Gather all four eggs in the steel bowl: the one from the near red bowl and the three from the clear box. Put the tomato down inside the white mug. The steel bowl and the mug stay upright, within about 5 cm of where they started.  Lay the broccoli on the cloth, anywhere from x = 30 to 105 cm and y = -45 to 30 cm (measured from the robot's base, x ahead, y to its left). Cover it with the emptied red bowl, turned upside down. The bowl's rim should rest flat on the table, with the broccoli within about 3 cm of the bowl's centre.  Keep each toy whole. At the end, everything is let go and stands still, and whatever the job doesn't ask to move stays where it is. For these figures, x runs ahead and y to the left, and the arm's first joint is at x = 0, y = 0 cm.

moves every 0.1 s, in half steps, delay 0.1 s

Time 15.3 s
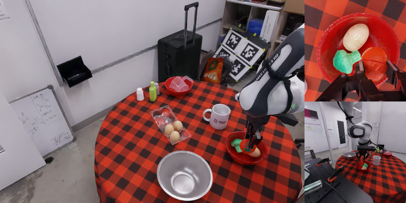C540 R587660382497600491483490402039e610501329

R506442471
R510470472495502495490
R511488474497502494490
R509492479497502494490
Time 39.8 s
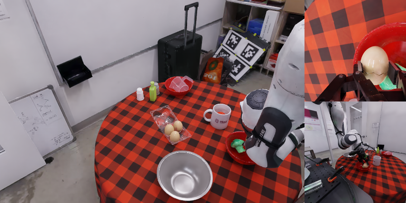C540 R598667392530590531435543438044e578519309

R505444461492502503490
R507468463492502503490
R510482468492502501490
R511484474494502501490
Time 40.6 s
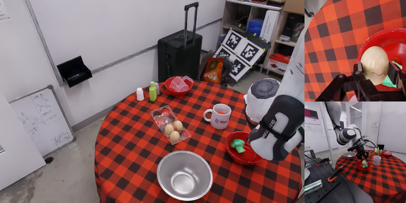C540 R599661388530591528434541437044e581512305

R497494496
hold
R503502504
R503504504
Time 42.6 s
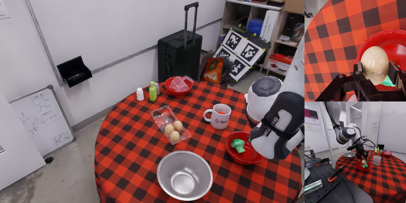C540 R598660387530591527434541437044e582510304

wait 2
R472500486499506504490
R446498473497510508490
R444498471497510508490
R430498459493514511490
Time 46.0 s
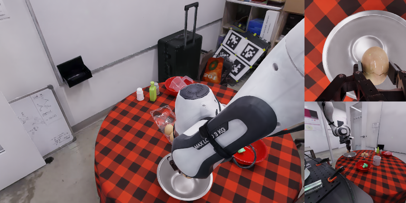C540 R521660350501600503405502468044e578512293

R481586493492508501490
R488582502496506503490
R488572502498504502490
R488558498
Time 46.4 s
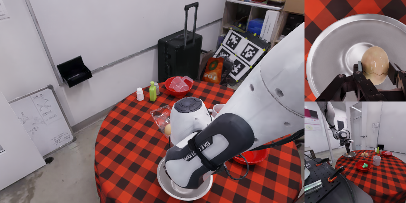C540 R520672350502600501404502471044e574519295

R487544496
R485532496497502505490
R488524498497502505490
R490522497497502505490
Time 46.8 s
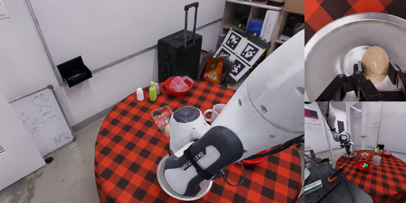C540 R520677350502600502404502471044e571524296

R490522497497502505490
R491524495497500505490
R491526495
R491520495
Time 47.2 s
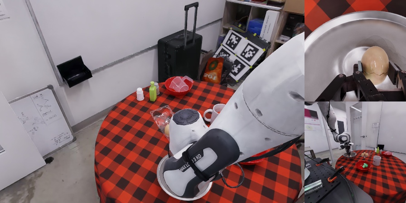C540 R520680350502600501404502472044e571525296

R492516497
R492510497
R491506495497500505514
R491504495497500505513
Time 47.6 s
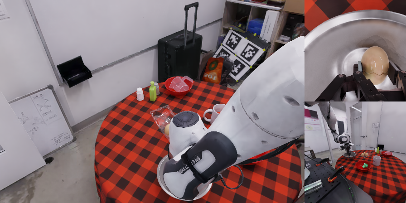C540 R520681350502600502404502472044e570527297

R493504495497500505513
R495504497496500503506
R498502498
hold
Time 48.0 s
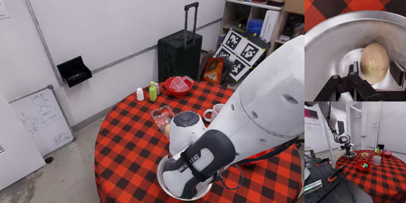C540 R519681349500600500404500472057e570527298

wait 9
R504492497
R506484497
R507474495
R509462495
R511446492
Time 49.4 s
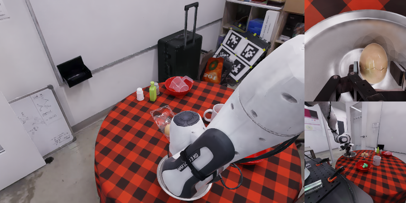C540 R518681349500600500404500472057e571526298

R515434492
R522418487
R528406484
R529398506
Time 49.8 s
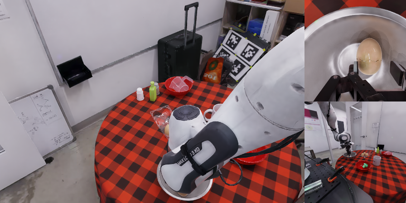C540 R517674350498600500404499472057e573522297

R528392530
R526410557
R524432575
R521452582
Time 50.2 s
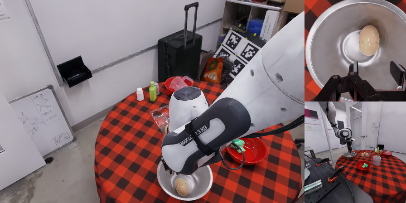C540 R518662358499600500404499472057e576516297

R516472558
R511480563
R506484570
R503486584
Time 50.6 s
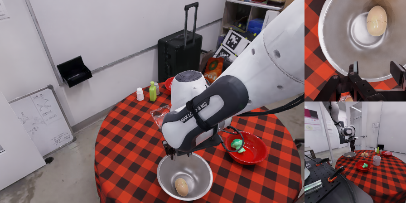C540 R519659368498600500404498473057e578515302

R504490570
R502494576501498496509
R501496583501498496509
R501496593501498496506
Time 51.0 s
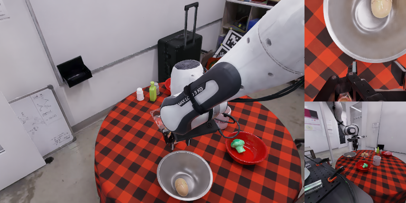C540 R519657379498600499404498473066e578517307

R502498572501498494500
R503506578501498494500
R500512577501496494500
R498514577501496494500
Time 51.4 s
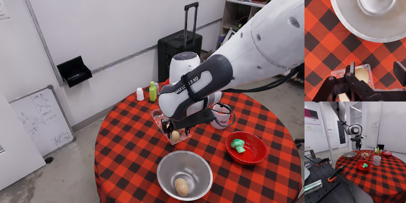C540 R519657390498600499404498473066e578522313

R500516573501496496500
R499512553
R500512542
R498512533
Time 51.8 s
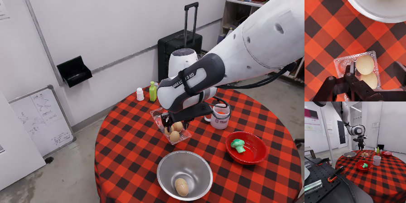C540 R519659399498600499404498473066e577527318

R498512531
R498510529
R500510526
R501508524
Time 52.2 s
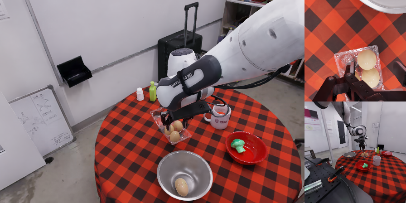C540 R519660402498600500404498472066e577530320

R501508524
R501508522
R500506518
R500504512
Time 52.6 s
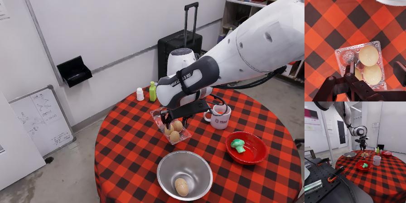C540 R519661405498600500404498472066e577532321

R501502506
hold
hold
R503498504
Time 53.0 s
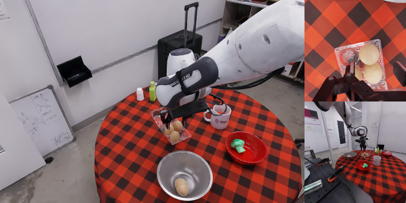C540 R518662405498600500404498472066e577533322

R503498504
hold
hold
hold
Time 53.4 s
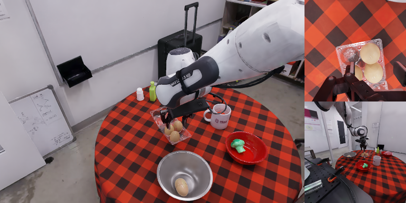C540 R519661406499600500404499470066e577533323

hold
hold
hold
hold
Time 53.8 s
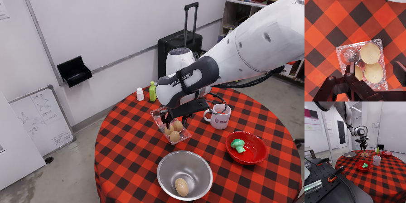C540 R519662406500600499404499471066e577533323

hold
hold
R495518505500506498500
R491538509500512498500
R491554511500510500500
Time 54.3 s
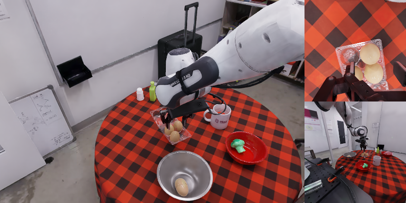C540 R518663406500600499403500474066e577535323

R493566511502506500500
R495566509
R493560509
R489548512
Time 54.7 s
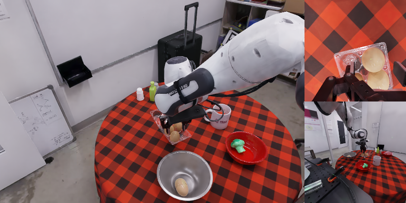C540 R519672406502600498403502476066e576541325

R487538512503502506500
R491526507503502506500
R496518503503502506500
R496510503503502506500
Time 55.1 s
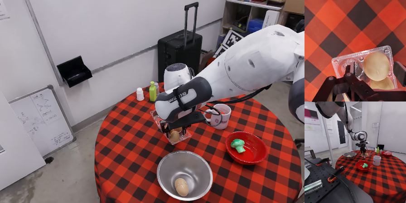C540 R519677406503600498403502476066e575545326

R494504503503502506500
R495502505503502506500
R495500505503502506500
R495500505503502506500
R495500505503502506500
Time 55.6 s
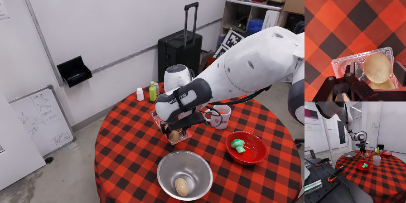C540 R519677406503600499403502476066e575545326

R496502503501502506460
R500502500501500504460
R502502498500498502460
R504500497500498502460
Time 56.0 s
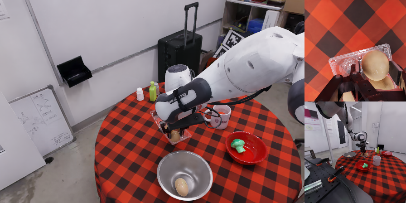C540 R518678406500600500402500478044e575545326

R503500495500498500460
R503500495500498500460
R503500495500498500460
R503500495
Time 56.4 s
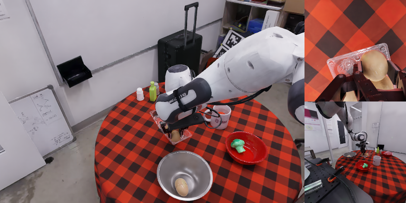C540 R518678407500600500403500478044e575545326

R503500495
R503500495
R503500495
R505492495
R507484493
R509474491
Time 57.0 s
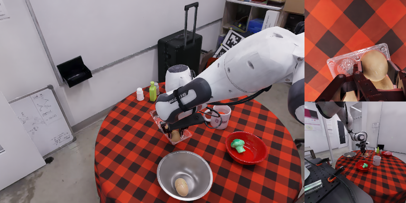C540 R518678407500600500403500477044e575545326

R509462491
R509448489
R506434487
R506416487
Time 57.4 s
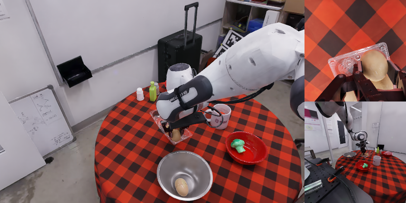C540 R519675407499600500403499478044e576542325

R508400487
R513394488
R516392486497498494490
R520418485497498492490
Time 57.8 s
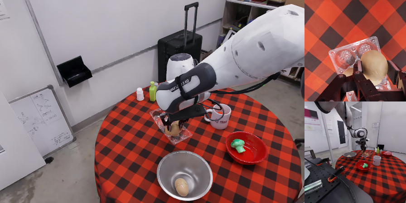C540 R517663407497600501403497478044e577535323

R522446485497498492490
R522468485497498492490
R522482487497498490490
R519486489497498490490
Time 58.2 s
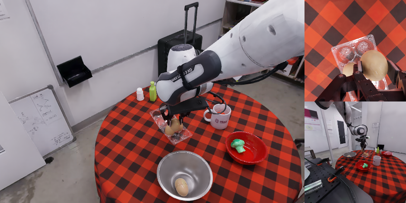C540 R518658406496600501403497478044e578530322

R515484492499498492490
R511482494499498494490
R507484495
R503488495
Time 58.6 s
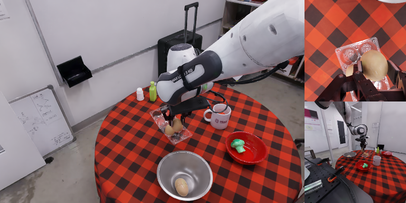C540 R519657405500600500403500476044e578529321

R502494498
hold
hold
R500504502
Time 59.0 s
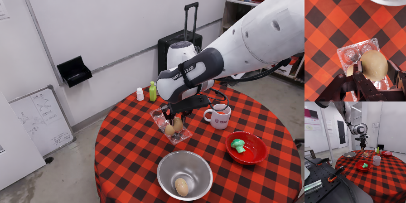C540 R520656405500600499403500476044e578528321

R498504502
R496502503
R496502503
R496502503
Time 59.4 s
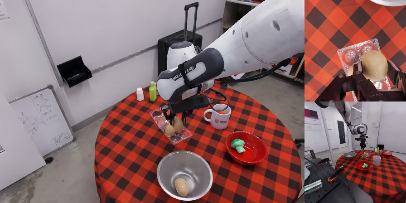C540 R520656405500600499403500477044e578528320

R496502503
R496502503
R496502503
R496502503
R496502503
R496502503
R496502503
R496502503
R505500477500508500490
R511500450500514500490
R520498423500520500490
R529492403500522502490
R534484394500524502490
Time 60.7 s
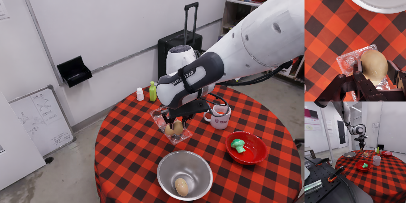C540 R520658398501600500401501484044e577525317

R540476392498526502490
R544474391499528504490
R546474393499528504490
R548474393499528504490
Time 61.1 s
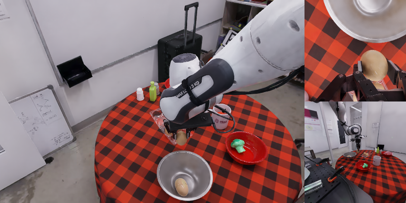C540 R523657383502600500400502496044e578518308

R548476393499528504490
R546476393499528504490
R544494397499528504490
R543510401499526504490
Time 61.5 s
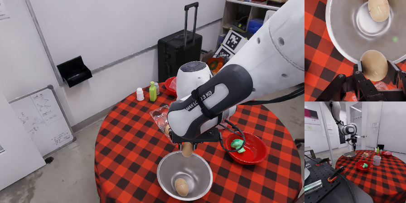C540 R527656369502600500400502508044e579512301

R538518420499522504490
R529542446501516504490
R520556469501510504490
R514562486501508504490
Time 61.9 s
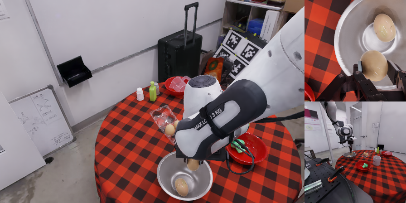C540 R531661358501600500401501516044e579511297

R510550499501506504490
R507548507
R501544510
R497542510
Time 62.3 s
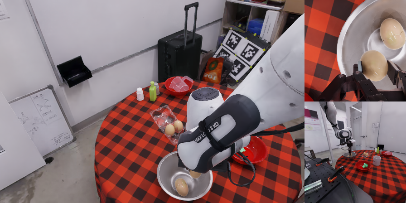C540 R533668357502600501402502519044e577514298

R495538511
R495532511
R495528509
R495526509
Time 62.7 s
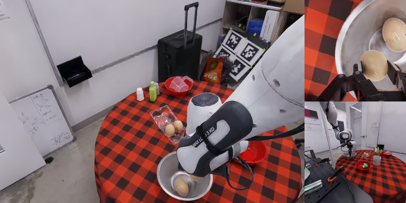C540 R533672357502600501402502519044e576517299

R495526509
R495528509
R495528511
R497522510
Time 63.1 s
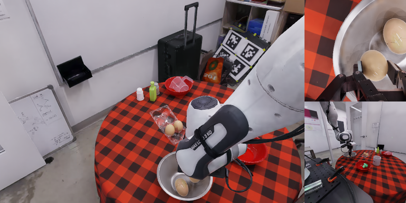C540 R532675357502600501402501519044e575519300

R497516510
R497510508499498504514
R497508508499498504513
R497506506499498504513
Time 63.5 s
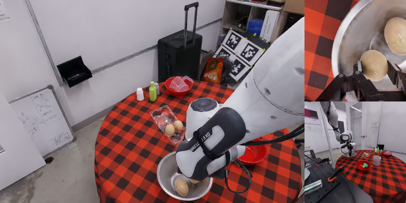C540 R532676357501600500402501519051e574520301

R499506506498498502505
R499506506
R500504502
hold
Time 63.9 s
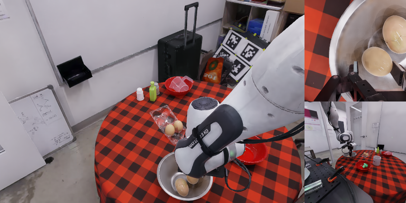C540 R532677358500600500402500519056e574521302

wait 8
R504492497
R506484497
R507472495
R509462495
R509446493
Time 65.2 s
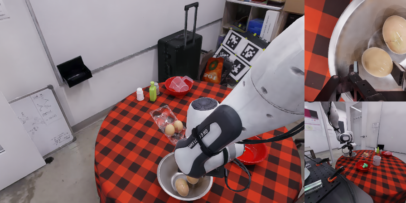C540 R532677359500600500402500518056e574520301

R513432490
R516418484
R521406479
R519402504498506498500
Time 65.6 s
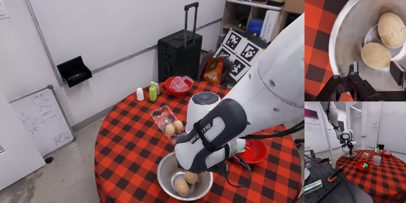C540 R531670360499600501402499517056e576516300

R514402528496512499500
R510424555496516499500
R508446574495518497500
R501466581497518496500
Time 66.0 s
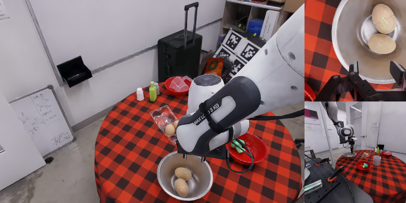C540 R532659367498600501403498522056e580511300

R494480588497520496500
R488490592497520496500
R487500597499518494500
R488504601499518494510
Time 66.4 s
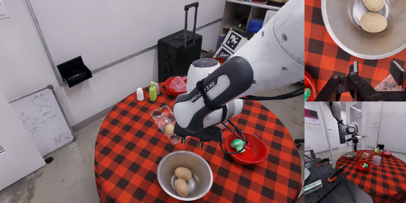C540 R531656380497600500405497531056e580513305

R486504603499518494510
R486504601499518494507
R484504603499518494500
R484504603499518494500
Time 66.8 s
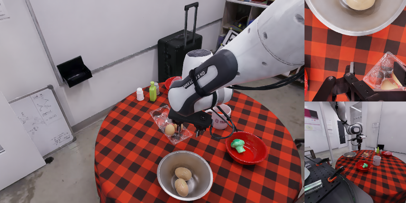C540 R529656394497600500408497538066e579519312

R484504603501518494500
R484510601501516494500
R485516595501512492500
R485518585499510492500
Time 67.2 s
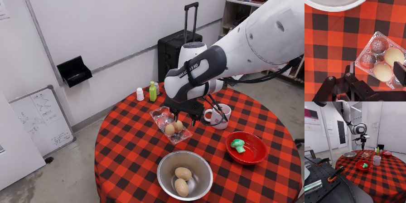C540 R527656408497600500410497544066e578527319

R488518572499508492500
R491514552501506494500
R492514544501506494500
R493512535501504494500
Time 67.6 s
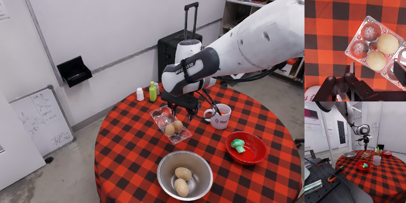C540 R526659416497600500411498546066e578534325

R492510531499504494500
R496508529499504494500
R498506529499504494500
R498506527499504494500
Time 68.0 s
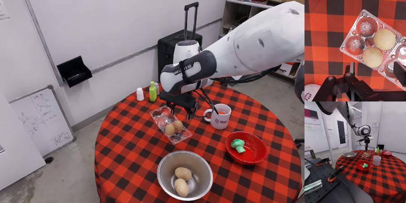C540 R525660420497600500411498547066e578538327

R497506525499504494500
R497506523499504494500
R498504516501504494500
R500500512501504494500
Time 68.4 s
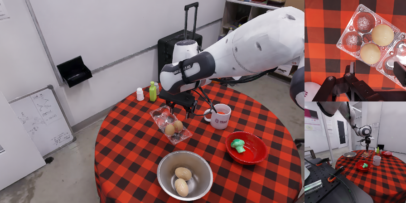C540 R524662422498600500412498547066e578541329

R499498508499504494500
R501496506
R503496506
R503496506
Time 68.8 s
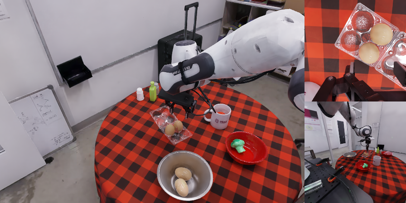C540 R524662423498600500412499547066e578542330

R503498504
hold
hold
hold
